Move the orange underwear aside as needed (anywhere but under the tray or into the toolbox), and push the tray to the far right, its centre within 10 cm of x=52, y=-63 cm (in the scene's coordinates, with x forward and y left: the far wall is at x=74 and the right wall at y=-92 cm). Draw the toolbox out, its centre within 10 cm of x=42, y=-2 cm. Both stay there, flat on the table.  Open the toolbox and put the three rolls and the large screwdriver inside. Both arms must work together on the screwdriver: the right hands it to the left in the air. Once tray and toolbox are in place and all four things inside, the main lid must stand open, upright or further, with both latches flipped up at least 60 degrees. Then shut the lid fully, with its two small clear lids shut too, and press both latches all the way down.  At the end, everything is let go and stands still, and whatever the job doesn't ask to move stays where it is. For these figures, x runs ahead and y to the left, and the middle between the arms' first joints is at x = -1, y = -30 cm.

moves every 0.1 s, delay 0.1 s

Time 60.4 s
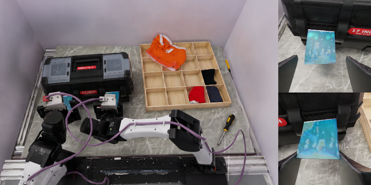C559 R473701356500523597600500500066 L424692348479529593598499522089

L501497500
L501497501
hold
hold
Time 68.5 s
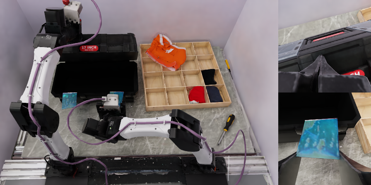C559 R477702356504523597600497496066 L441654418521547585597500476000

R498500503 L490517521490498502500
R498500503 L490517521491498502500
R498500503 L490518521492498501500
R498500503 L490519520493498501500
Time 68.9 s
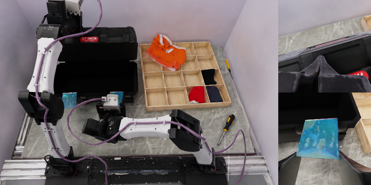C559 R477702355504523597600497496066 L440654429521547586597501476000

R499500503 L490519520495499500500
R499500503 L491519522496499499500
R499500503 L493520521498500499500
R499500503 L494519522498500499500
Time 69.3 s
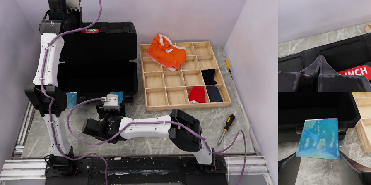C559 R477702355504523597600497497066 L437656439519544588597502478000

R499500503 L496518520499500498500
R500500503 L498518520499501498500
R500500503 L499515517500501497500
R500499503 L499512516501501497500
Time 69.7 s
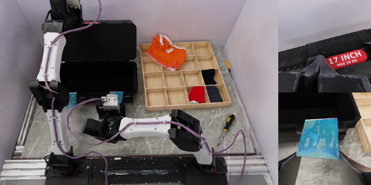C559 R477702355504524597600497497066 L436657448519538591598503479000

R500500502 L499500513506501495500
R500500502 L499487513512501494500
R500500502 L499487509510501494500
L499486501506500495500
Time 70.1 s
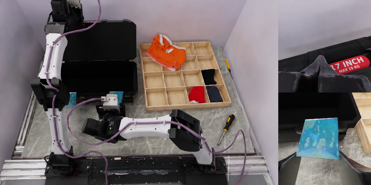C559 R477702356504523597600497497066 L435659454521530593597503478000

L500486495502500496500
L501487493501500497500
L501487492501500497500
L501488492
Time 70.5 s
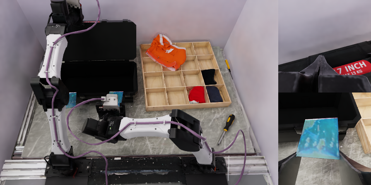C559 R477702356504523597600497497066 L435658456521527594597502478000

L501488492
L501487492
L500488494
L499493496
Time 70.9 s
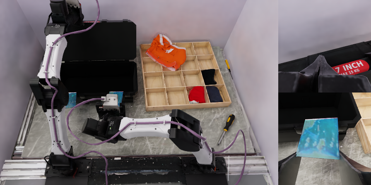C559 R477702356504524597600497497066 L435656454522526594597500478000

L499499498
L499505500
L500506501
L500506501
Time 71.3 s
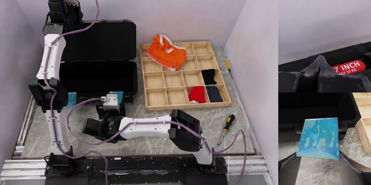C559 R477702355504524597600497497066 L435654453522524595597500478000

L500505501
L500504501
L500504501
L500503501
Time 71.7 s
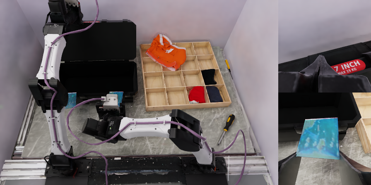C559 R477702355504524597600497497066 L435654453522525594597500478000

L500503502
L500503502
R499499500500500501504 L495501474496499501504
L490499447493497502500
L486494421491495502500
L481485407491494503500
L477496413489493504500
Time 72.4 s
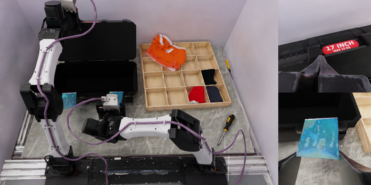C559 R477702355504524597600497497066 L434654438521531593598498479000

L474505422489493504500
L468523435483492505540
L463537442477492505540
L456552454470491505540
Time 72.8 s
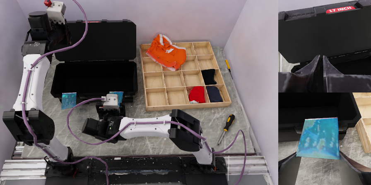C559 R477702355504524597600497497066 L427652413515540591599498485023

L451567459464491504522
L447577464460491504519
L446581469459492504510
L451579474462493504500
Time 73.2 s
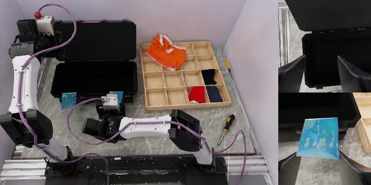C559 R477702355504524597600497497066 L412667402504565576600497497059

L457576475464494504500
L470568480475497503500
L479563486485499503500
L489558491493501503500
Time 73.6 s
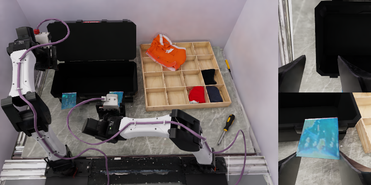C559 R477702355504524597600497497066 L400690395499586551600497506060

L493555497498502503500
L494540505503502504500
L493529510505502505500
L492522511506501505500
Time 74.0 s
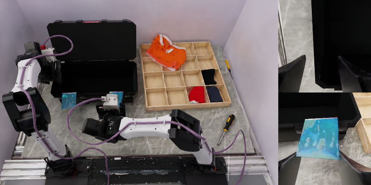C559 R477702355504524597600497497066 L399709391501590543600496506060

L492521510505501505500
L494515507504501504500
L494508505502501504500
L494503505502501503494
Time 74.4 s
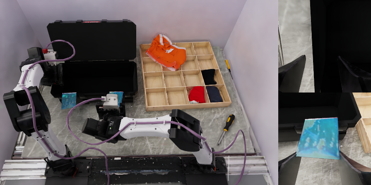C559 R477702355504524597600497497066 L399715393500588547600497506060

L495501503501501503494
L496502501500501503487
L496503500499501502487
L497503500499501502487
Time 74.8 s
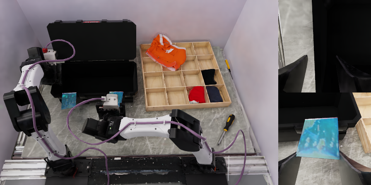C559 R477702355504524597600497497066 L398715394499587548600499505049

L498503499499501501487
L499503499499500501487
L499503499499500500487
L500503499499500500487
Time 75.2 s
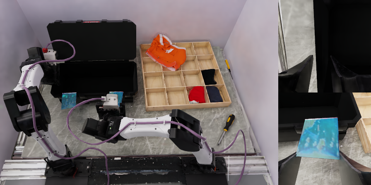C559 R477702355504524597600497497066 L398715394498587548600500505031

L500503499499500500487
L501503499499500500487
L501503499499500499489
L501503500499500499491
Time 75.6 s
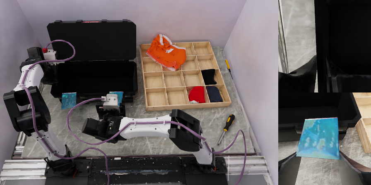C559 R477702355504524597600497497066 L397715394497588548600500504013

L500502500500500500493
L500502500499500500495
L500502500499500500495
L500502500499500500504
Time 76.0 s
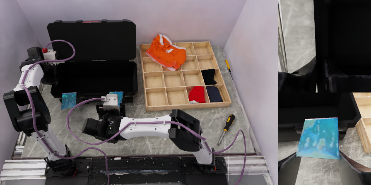C559 R477702355504524597600497497066 L398715394498587548600500505011

L500502500
L500502500
L501502500
R497500501 L498501499
R496500501 L495499497
R491500501500498501500 L489499495500498500500
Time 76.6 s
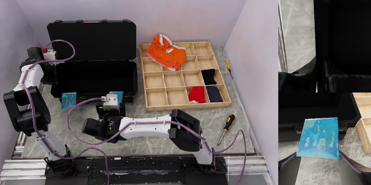C559 R477702355504524597600497497066 L397715394498587548600500505011

R487500501501497501500 L484499492500497500500
R483500502501496501500 L479499489499496501500
R481501502500495500500 L476499487499496501500
R483502502500496500500 L477501487498496502500
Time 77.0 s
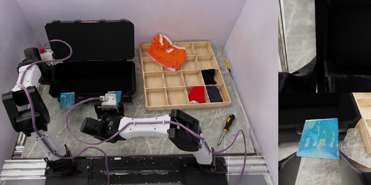C559 R475702356502524597600498498066 L395715393499587549600497507010

R485502501500496500500 L480502487498497503500
R490502501500497499500 L486502489498498503500
R494503500 L489502490498499503500
R496503500 L492501490497500503500
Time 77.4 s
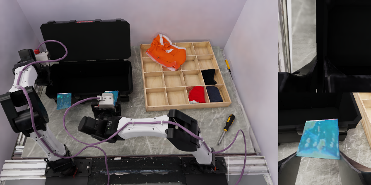C559 R471701356500523597600499501066 L391715392498587550599496510010

R496503500 L492502490497500504500
R497504500 L493501490497500504500
R497504500 L493501490497500503500
R498504500 L494501490497500503500
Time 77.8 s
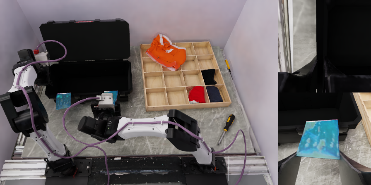C559 R471701357499523597600499501066 L390715392498586550599496510010

R499504499 L495501490497500503500
R501504499 L497501491497500503500
R501504499 L498502491497500503500
R502504499 L498502491497500503500
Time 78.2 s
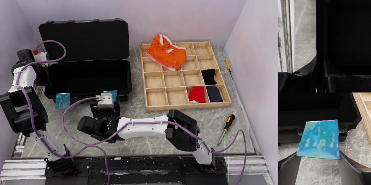C559 R470701357499522597600499501066 L390715392498586550599497510010

R502504499 L498501492497500502500
R502504499 L498501492497500502500
R502504499 L499501492497500502500
R502504499 L498501493497500502500
R502504499 L498501494497500501500
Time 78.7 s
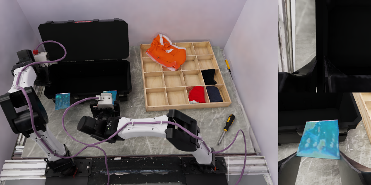C559 R470701357498522597600499502066 L389715392497586551599498510011

R502503499 L499501495
R503503499 L500501495
R503503499 L500501495
R502503499 L500501495
R503503500 L500501496
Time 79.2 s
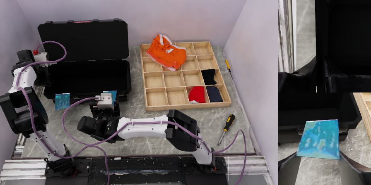C559 R470701357498523597600499502066 L389715391496586550599499510011

R503502500 L501501496
R503502500 L501501497
R503502500 L501501497
R503502500 L501501497
R503502500 L501501497
R503501501 L501501498
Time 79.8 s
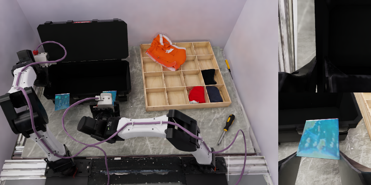C559 R470701356497524597600499503066 L389715391495587549599500510011

R503501501
R503500501 L502501499
R502500501
R502500501 L502501501
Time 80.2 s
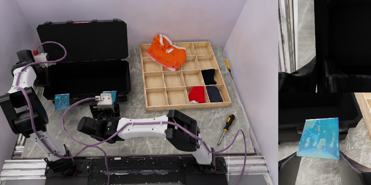C559 R469702356497524597600499503066 L388715390495587549599500510011

R502500501 L502501501
R502500501 L502501501
R502500500 L502501501
R502500501 L502501501
L502501501
R502500501500500499524 L502500501501500499539
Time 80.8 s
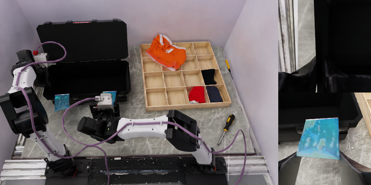C559 R469702356497524597600499503066 L388715390495587548599500510011

R502500500500500499524 L502500501501500499539
R502499500500500499520 L502498507503499498531
R502496500 L500492524511499499500
R502495500 L500490530514499500500
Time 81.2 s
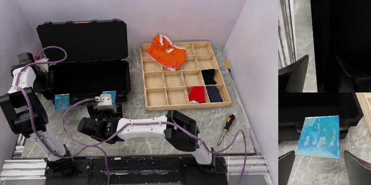C559 R469703356497525597600499503089 L389718382495593537600502509049

R502495500 L499489530514499500500
R501495500 L498489529514499500500
R502481491501497500500 L497471526512499500500
R503467483501494500500 L497454522510499501500
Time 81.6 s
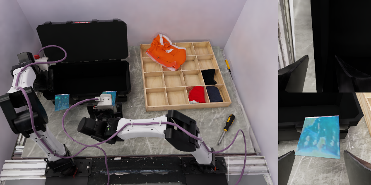C559 R469703356497525597600498503089 L389718384496592540600500510049

R504454475501492500500 L496438518509499502500
R503441470501490502500 L497431513507500502500
R512438478500487503500 L505435500506500501500
R523444489500484501500 L511438490505501501500
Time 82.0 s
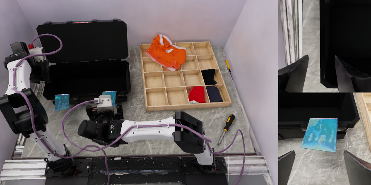C559 R470694350490524597599498510089 L388702390495588547599500511049

R545462501490483497500 L523445476512502501500
R556473509480484497500 L532444466519504502500
R567484514472485495500 L540442460527505503500
R577498513466484491500 L543442461531505504500
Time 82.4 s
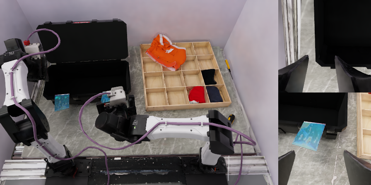C559 R483682350478532592597499524089 L394690380496586552599498510049

R581513509465485489500 L541446468533505504500
R580521506465486488500 L540451471533506503500
R578527508468491490500 L539453472532506503500
R576529510471495492500 L539452470532505503500
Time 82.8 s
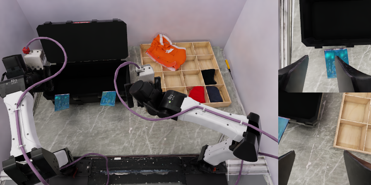C559 R510681359476558578596501529089 L407677365497569573600499506049

R575529513474498494500 L527462484524504502500
R574526515476500496500 L514473497516502502500
R573522518478501498500 L501485509509500501500
R572520519479501498500 L498494513505500501500
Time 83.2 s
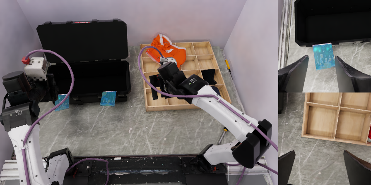C559 R536689367487578562598500521089 L417667356499552586600500501049

R570520522479500499500 L497492511506500502500
R567520525479500499500 L498490509507500502500
R567518529480500500500 L498490509506500502500
R568516530482501500500 L499491507505500502500
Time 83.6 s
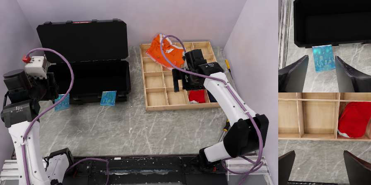C559 R562697376495590544599500511089 L416667358499552586600499502049

R557521525485500500500 L499494504503500502500
R546527519487499500500 L498497502
R524537509492497501500 L498500500
R509542506497496502500 L498501499
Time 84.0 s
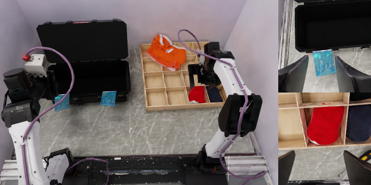C559 R582706384501596528600498505089 L416665360499548588600500501049

R500530505501496502500 L498501499
R498517507503497503500 L499502498
R498503512505498503500 L499501498
R498499512505499503500 L500501499
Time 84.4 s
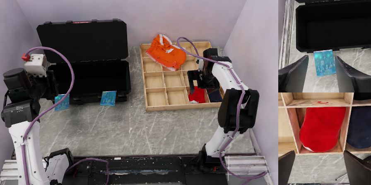C559 R583715382500597524600498507089 L416665360498548588600500502049

R499500508503499502500 L500501499
R499500506502499502500
R499500504
R499500503
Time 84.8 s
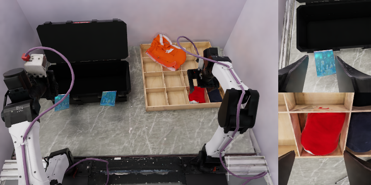C559 R583715384499596527600499508089 L416665360498548588600501502049

hold
hold
hold
hold
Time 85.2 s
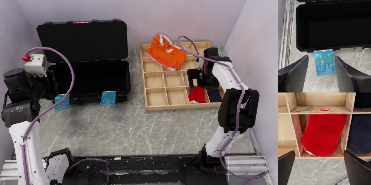C559 R583715385498596527600500509089 L416666359498549587600500502049

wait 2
R502503502500510500500
R503507503500519500500
R503517503500518500500
R503525502500514500500
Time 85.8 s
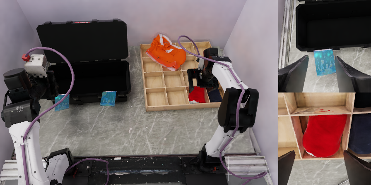C559 R582716385498596527600501503089 L416666359498549587600500502049

R503528499500509499500
R503529497499507499500
R504525499500505498500
R504522500501505498500
